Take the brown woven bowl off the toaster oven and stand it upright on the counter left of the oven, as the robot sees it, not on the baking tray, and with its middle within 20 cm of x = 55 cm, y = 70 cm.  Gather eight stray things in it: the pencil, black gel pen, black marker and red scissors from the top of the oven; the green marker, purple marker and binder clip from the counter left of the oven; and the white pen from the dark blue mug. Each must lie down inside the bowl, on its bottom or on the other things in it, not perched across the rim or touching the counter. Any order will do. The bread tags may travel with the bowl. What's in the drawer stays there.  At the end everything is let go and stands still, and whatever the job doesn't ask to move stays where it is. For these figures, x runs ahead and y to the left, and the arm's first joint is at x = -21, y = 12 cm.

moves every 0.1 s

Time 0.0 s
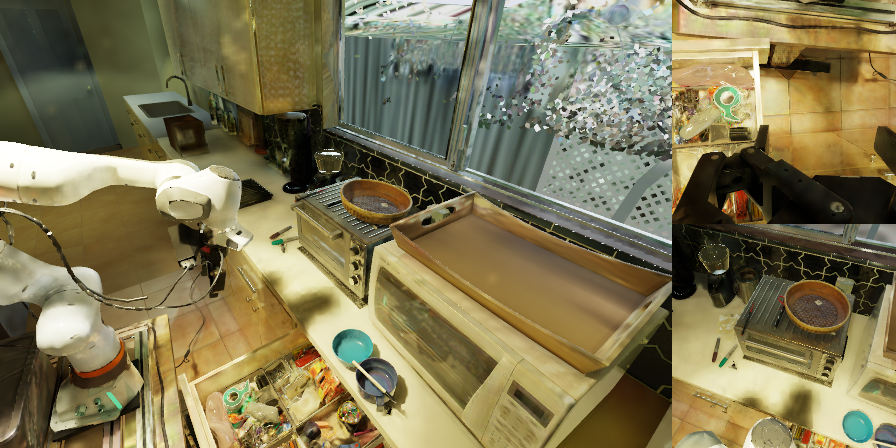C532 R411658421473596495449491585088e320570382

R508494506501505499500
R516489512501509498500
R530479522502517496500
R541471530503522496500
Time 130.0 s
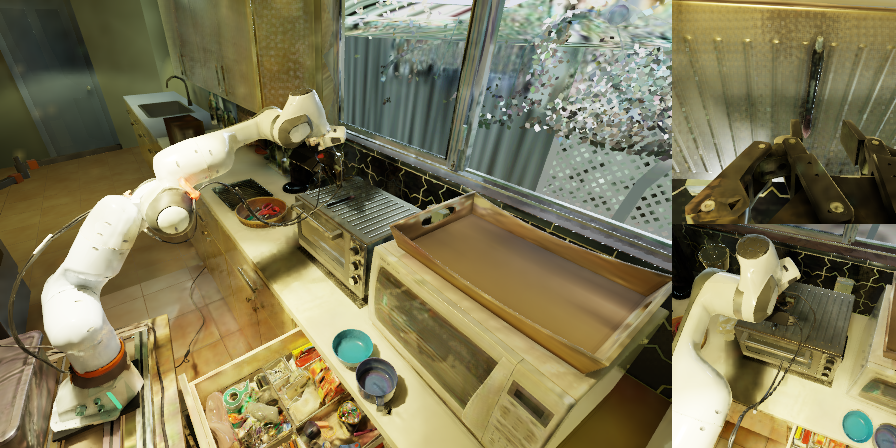C532 R500624518530593521439501579040e390600434

R498501498
R498501499
R498501499
R498501499
R498501499
R498501499
R498501499
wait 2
R499499499
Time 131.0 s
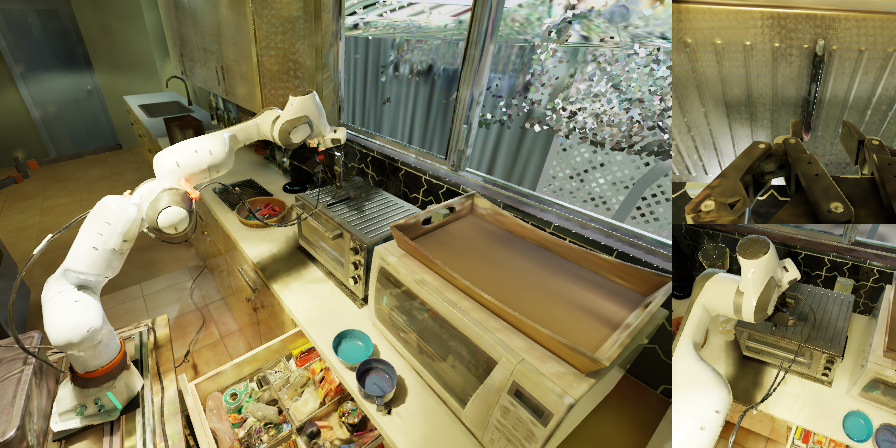C532 R499624518529593521439501579040e389600434

R499498500
R499498500
hold
hold
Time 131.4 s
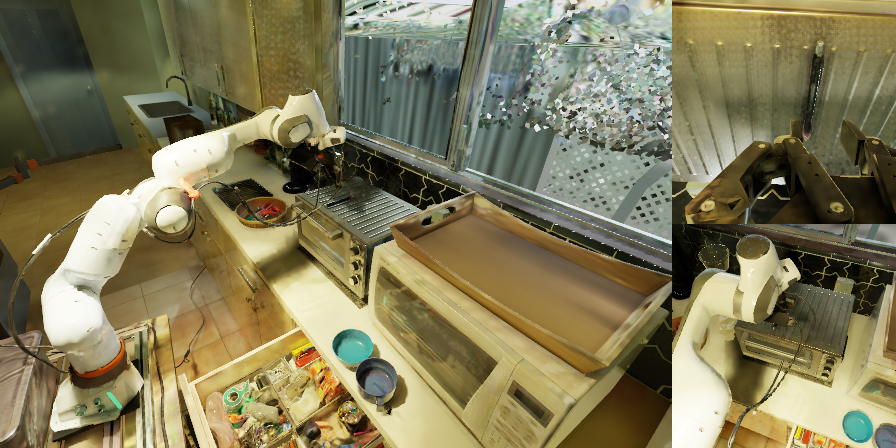C532 R499624518529593521439501579040e389599434

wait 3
R502500501
R502500501
R503508502
R504516504
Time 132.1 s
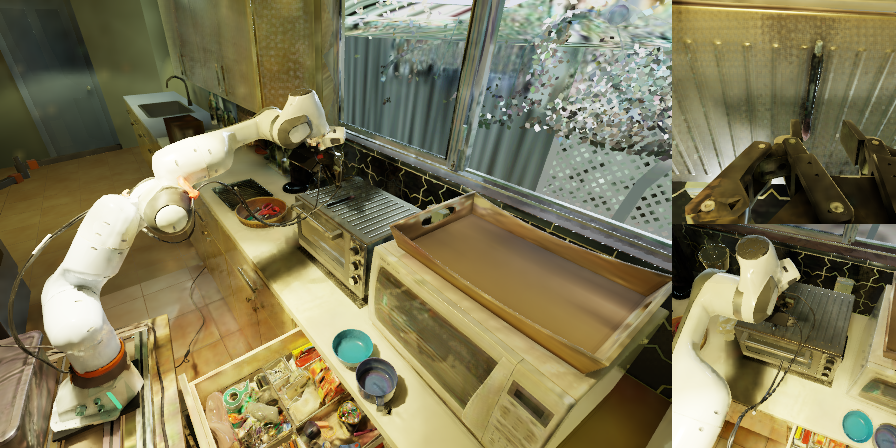C532 R499625518529593521439501579040e389599434

R506529506500501501500
R506537507e503506504
R506537507
R507536507
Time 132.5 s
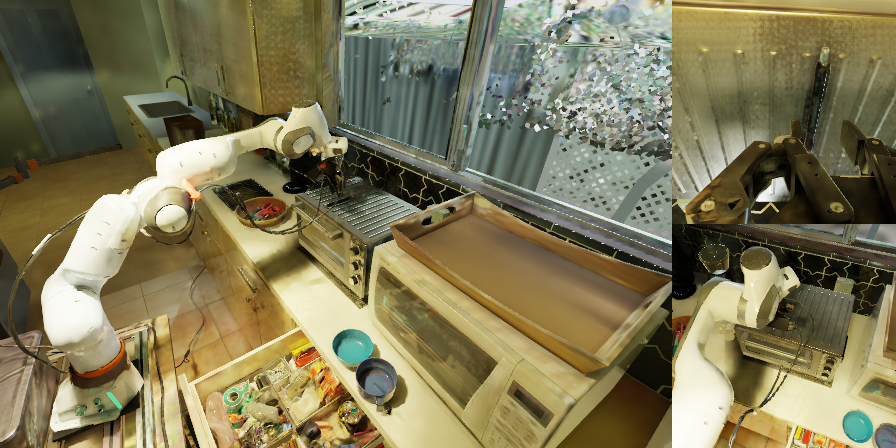C532 R501634520529594521439501579040e389599434

R506529506
R506522505
R505516505
R505511505
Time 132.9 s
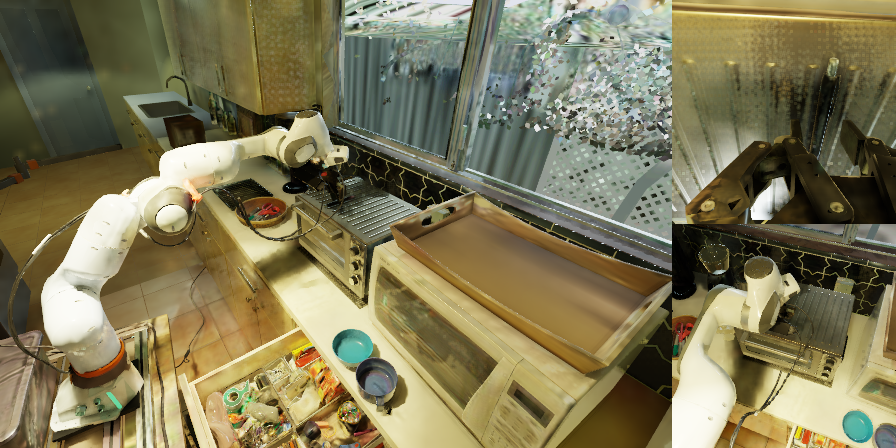C532 R502641520528594521439501579040e389599434

R504507505
R504505505
R504503504500500500460
R504503504500500500460
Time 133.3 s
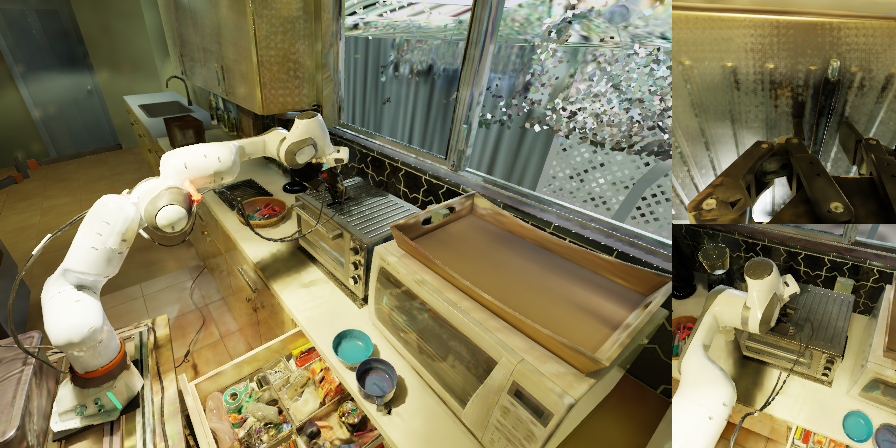C532 R502641521528594521439501579032e389599434

R504503504500500500463
R504504503500501501473
R504505502500501501482
R504504502500501501489
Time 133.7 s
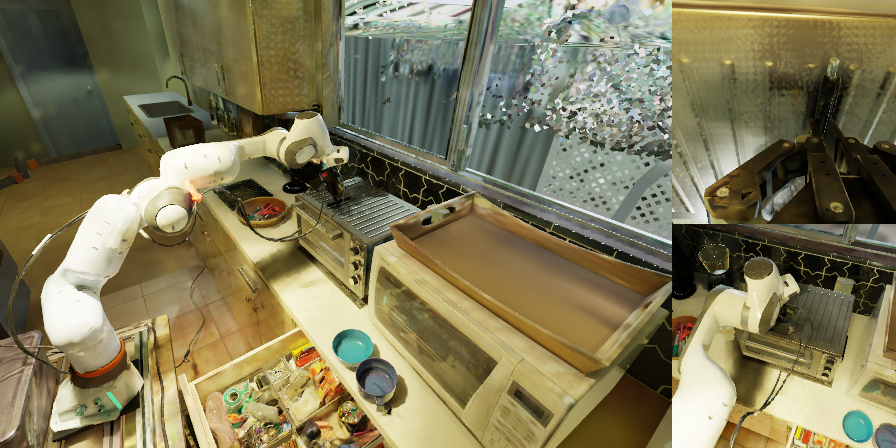C532 R502641521529594521439501579011e389599434

R503504502500500501489
R502504502500500501489
R501504502
R500504502
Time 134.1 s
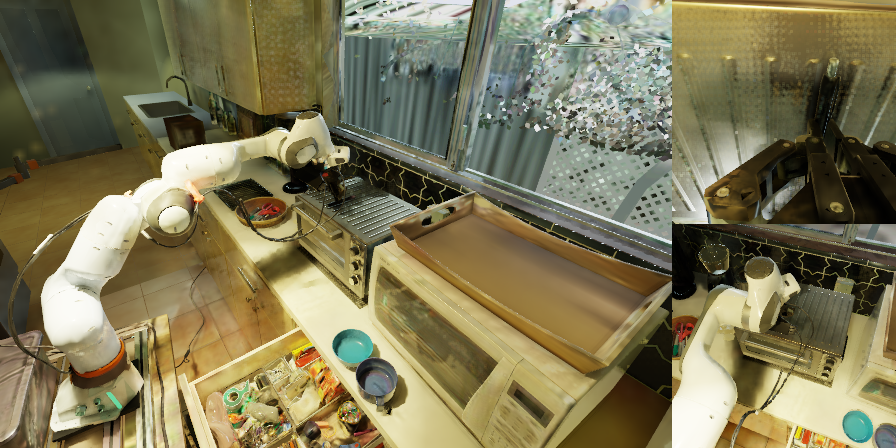C532 R503641521529593521439501580011e389600435

R500504501
R500504501
R498498500
R497492499
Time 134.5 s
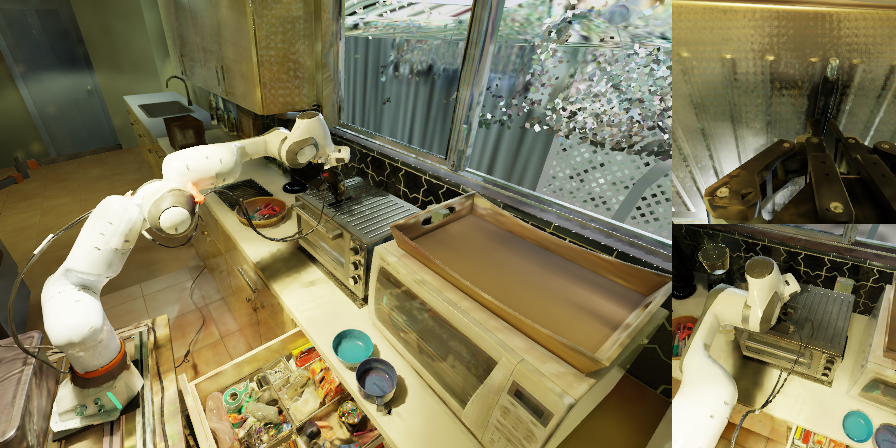C532 R503641521529594521439501580011e390601435

R495480497
R493469496
R493460496
R493457496
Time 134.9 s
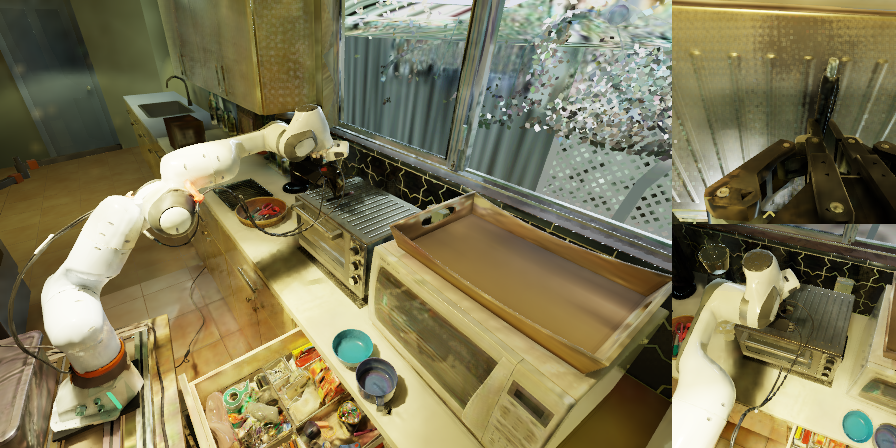C532 R501635520528594520439501579011e390601435

R495463496
R497471497
R500482498
R502489499
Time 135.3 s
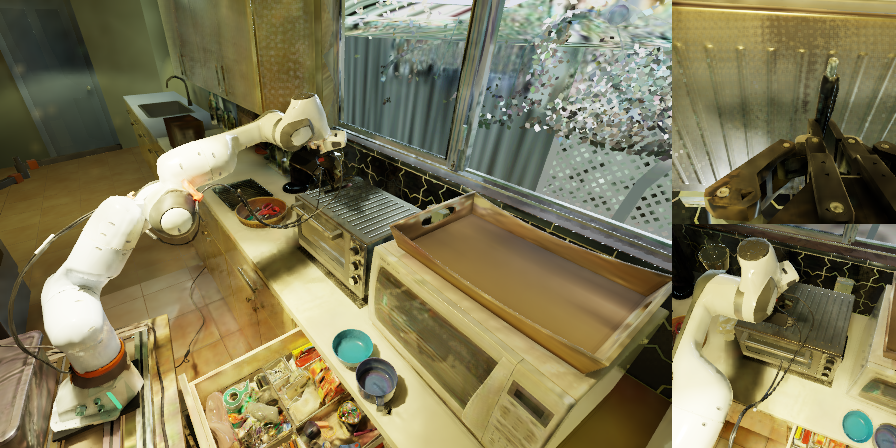C532 R499628519528594520439501579011e390602436

R503493499
R502494499
R502493498
R501492498
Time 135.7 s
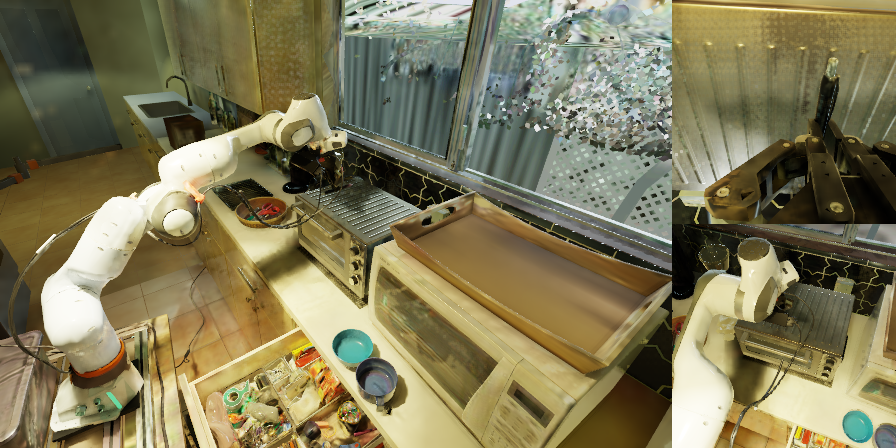C532 R500628520528594520439501579011e391603436

R500492498
R500495499
R499498500
hold
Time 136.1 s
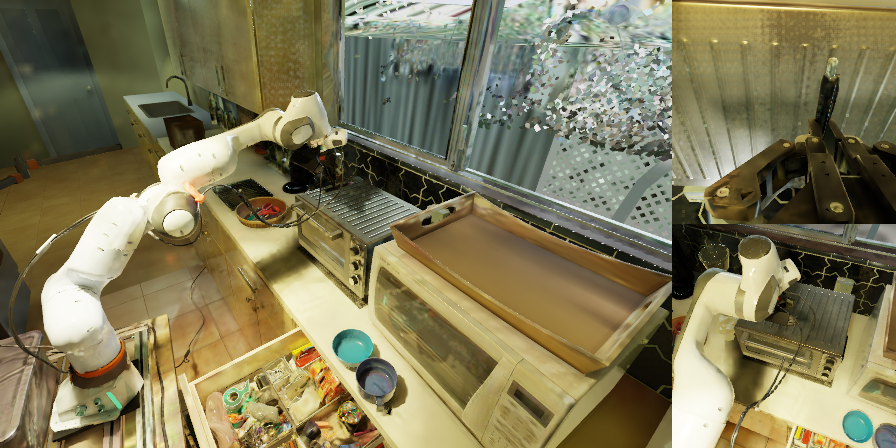C532 R500626519528594521439501580011e391603436

R499501501
hold
hold
hold
hold
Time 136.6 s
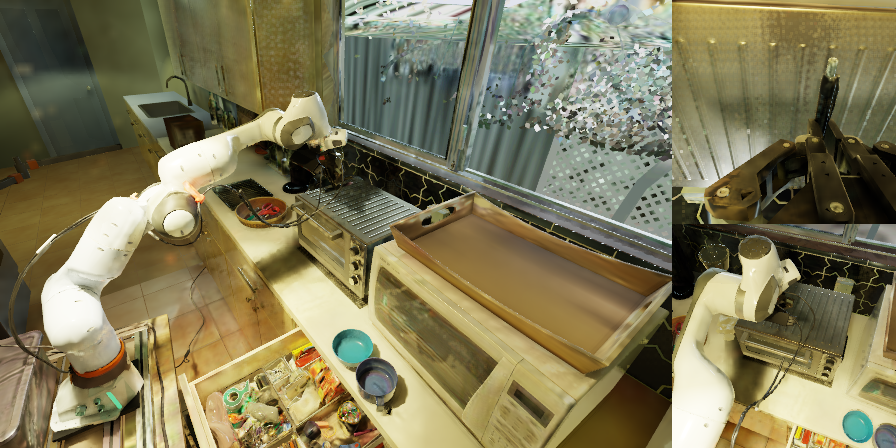C532 R500626519528594521439500579011e391603436

hold
R493499506
R485499512500498500490
R471497523499496499490
R460496531499494499490
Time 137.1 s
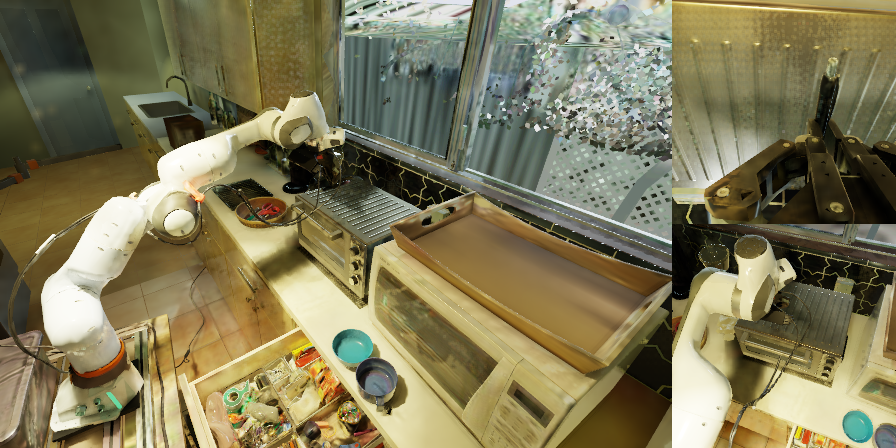C532 R496626524526594523437499578011e390603437

R445494540499492499490
R435493545499490498490
R429497547498489498490
R426502547497489498490
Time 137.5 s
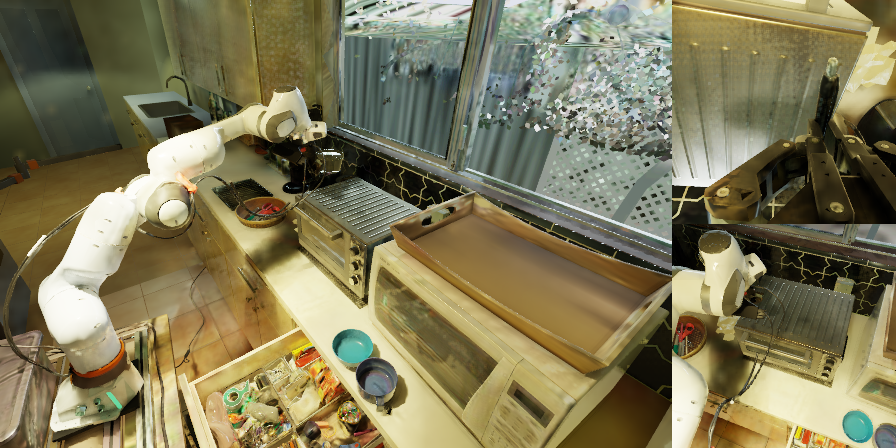C532 R478625540523594526429497571011e383599440

R427512546497489498490
R429520545498489497490
R433532543498490497490
R436540540498490497490
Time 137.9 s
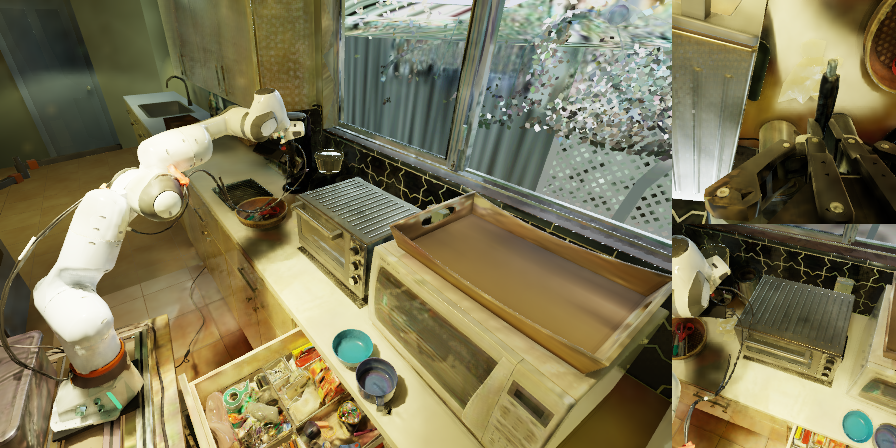C532 R456631558519594529421497562011e375595443

R438546538498490497490
R440549536498490496490
R440550536499490496490
R441551537499490496490
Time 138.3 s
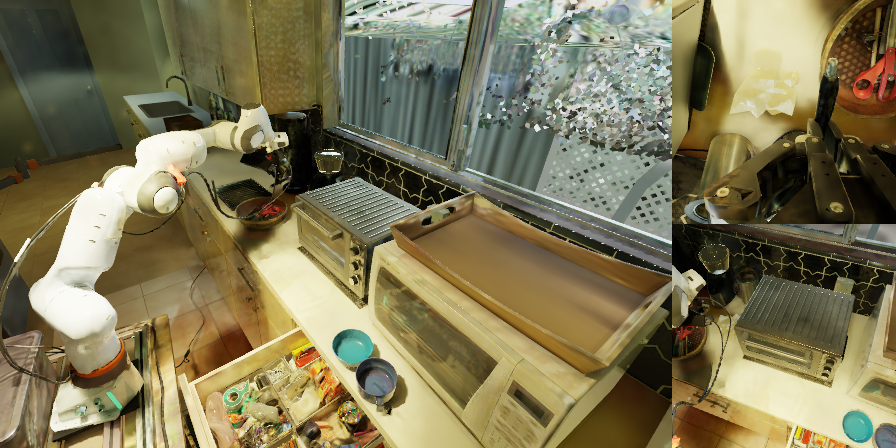C532 R437645572516594530415498553011e370595447

R441551538499490496490
R443552540500491496490
R444553543500491496490
R445554545500490496490
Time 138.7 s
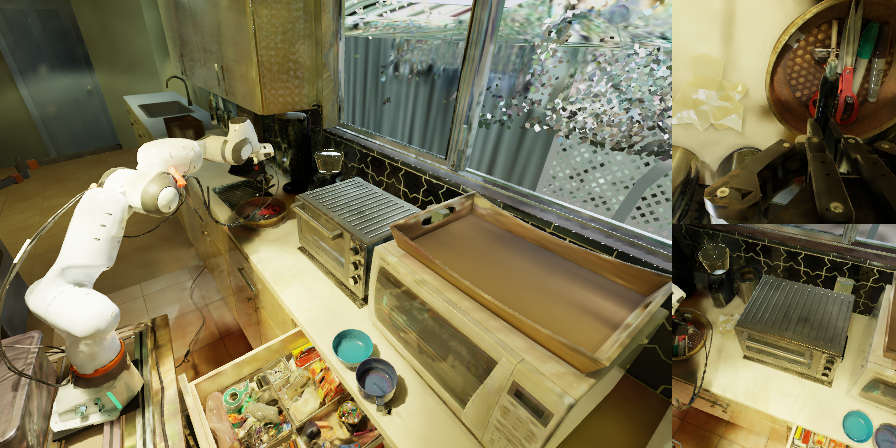C532 R418661585513594531410498544011e365599453

R446553546500490496490
R447552549501490496490
R455551547502491496490
R462552544502492496490
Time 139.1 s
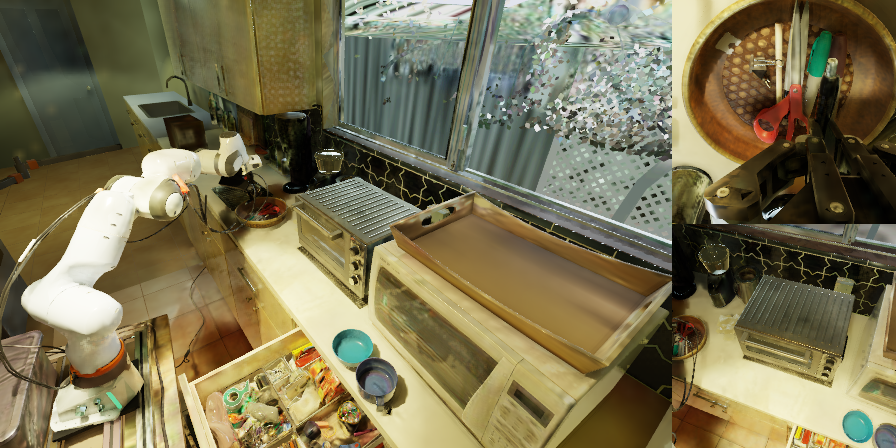C532 R400678596509595531407498535011e362608460

R478551532502495496490
R491549522502497496490
R501539514502498495490
R504528509502499495490
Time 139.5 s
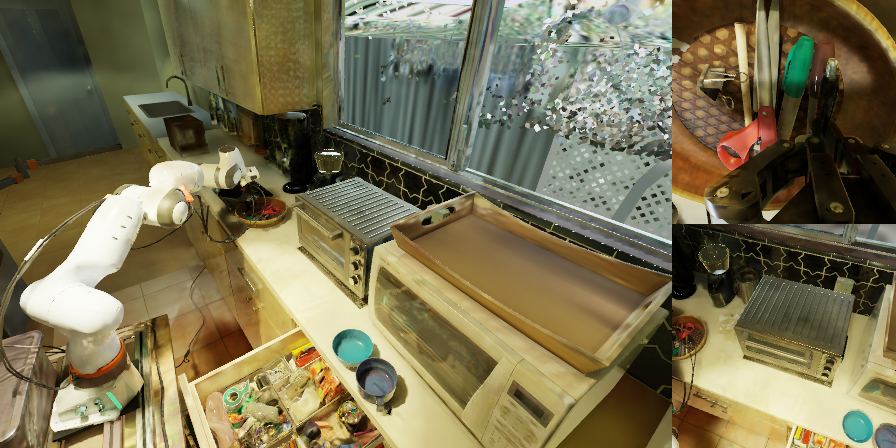C532 R395693601509595531406498533011e361617465

R504518507502499496490
R504512505502499496490
R504505504501499496490
R504502504501499496490
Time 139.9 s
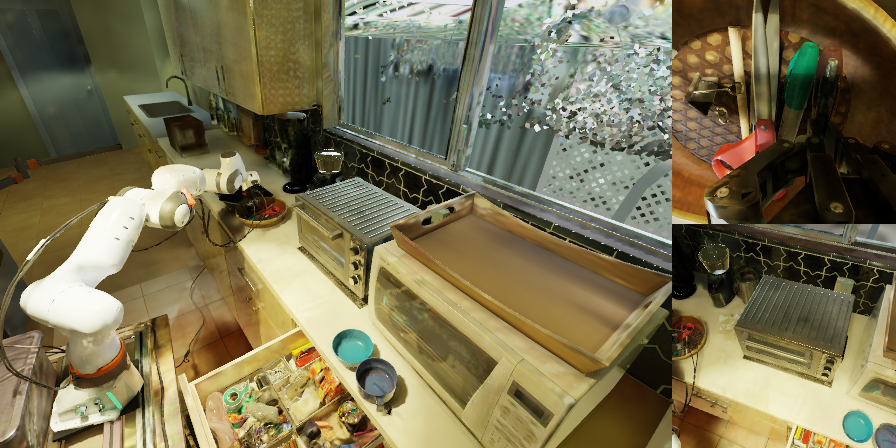C532 R395697602509594532405498533011e361619466

R504500504501499496514
R504499504501499496510
R503499503501499496510
R503500503501499496500
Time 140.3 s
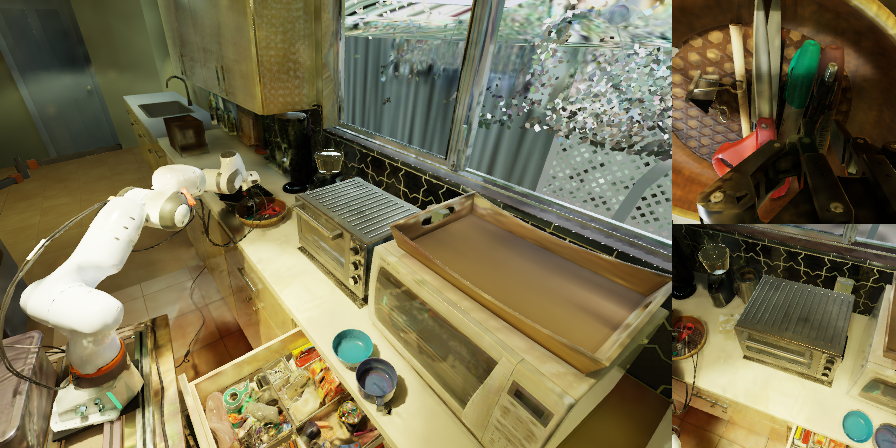C532 R396697602509594532405498532021e361619466

R502500503501499496500
R501501502
hold
hold
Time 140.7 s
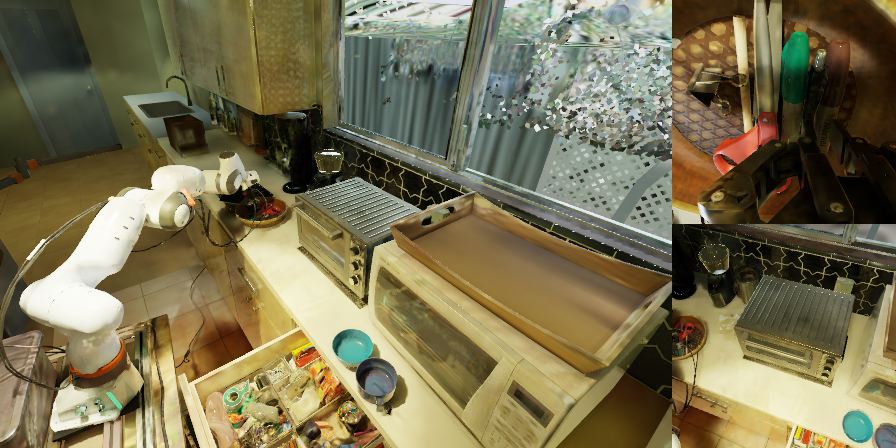C532 R396697603512594533405501531021e361620467

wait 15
R500498499
R500498499
R500498499
hold
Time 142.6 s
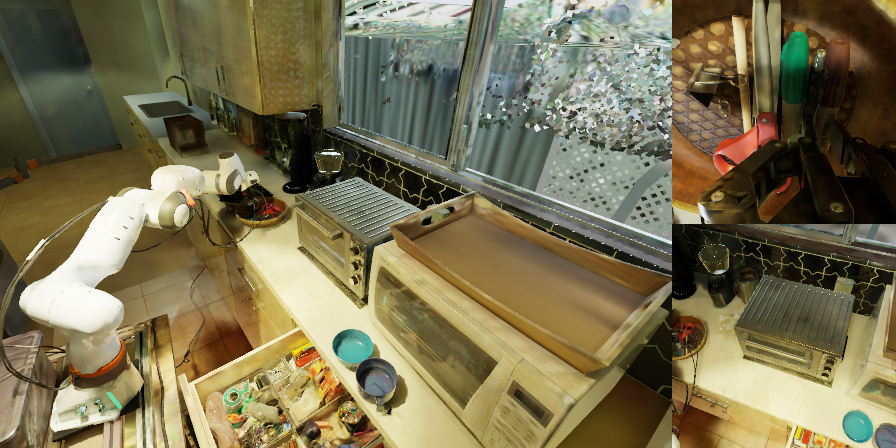C532 R396697603512594533405501532021e361620467

hold
hold
hold
hold
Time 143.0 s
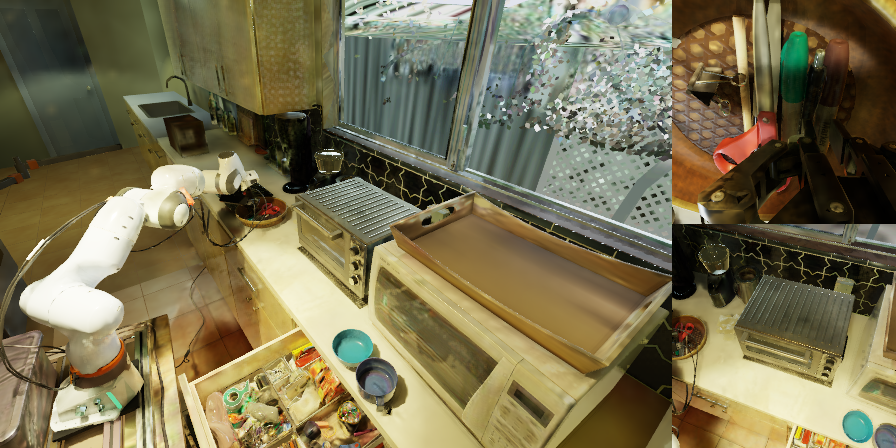C532 R396697603512594533405501532021e361619466

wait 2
R499492497
R498483494
R496467488500500501540
R494454483500500501540
R491440476499500501540
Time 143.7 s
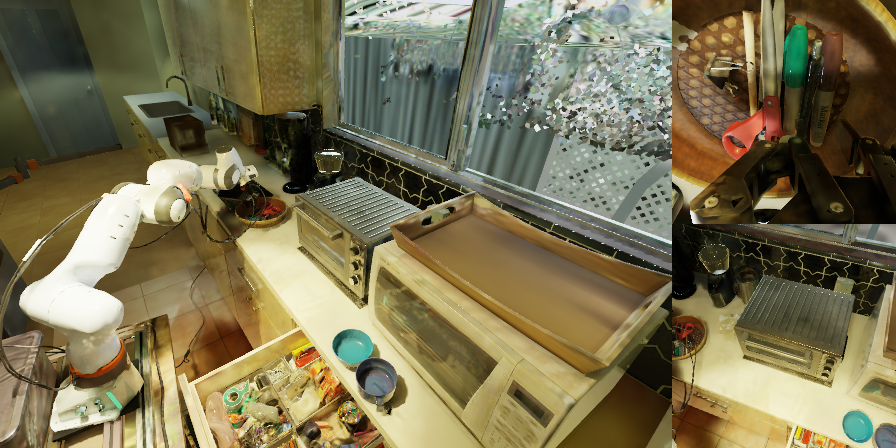C532 R396688602513593534405501532037e360613464

R488431470498500501540
R486434468498500502540
R486439469498500502537
R488456474498500502528
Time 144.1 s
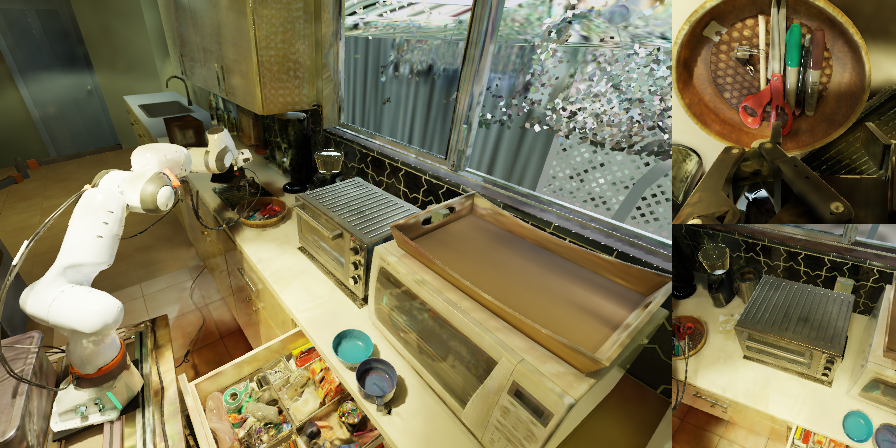C532 R394667595514593534405502532074e358600456

R490470479498500503519
R492486487498500503510
R494497493498500503500
R495502497499500503500
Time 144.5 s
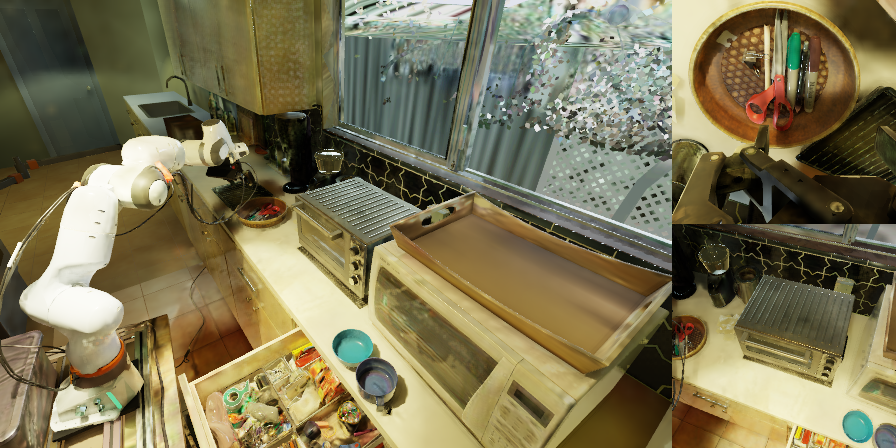C532 R393661591514593533405503532088e357595452

R495504499
R495502500
R495500501
R496499502
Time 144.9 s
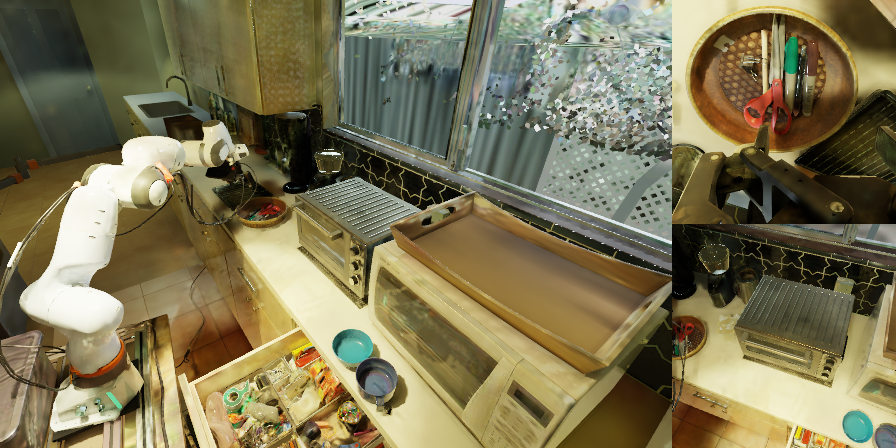C532 R393662590513594533405501533088e357595452

R498499501
hold
hold
hold
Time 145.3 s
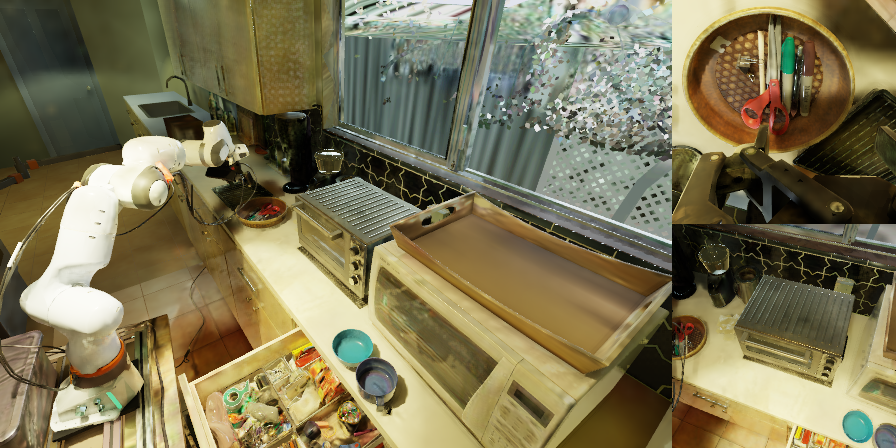C532 R392662590512594533406500533088e357595452

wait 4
R500499502
R500499502
R500499502
hold
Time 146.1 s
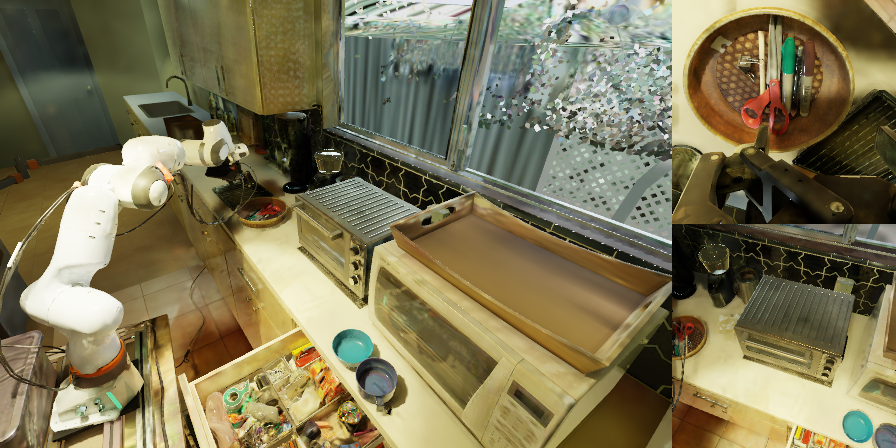C532 R392662590512594533405501532088e357595452

hold
R500501502
R500502502
R500502502
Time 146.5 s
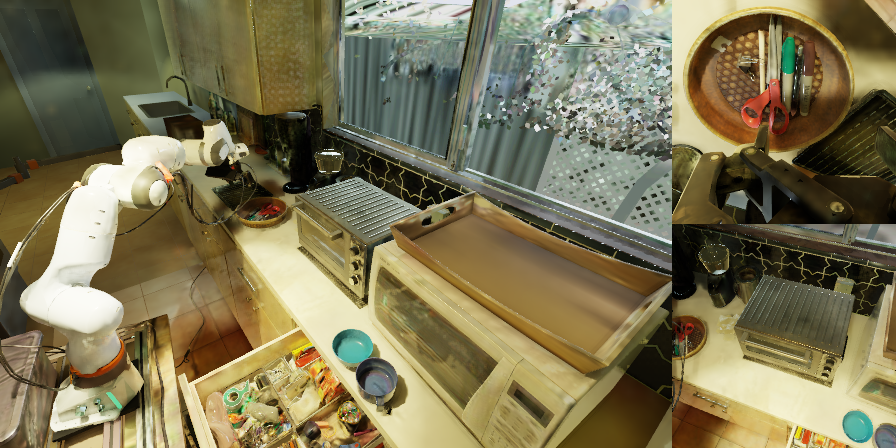C532 R392662590512594533405501532088e357595452

done
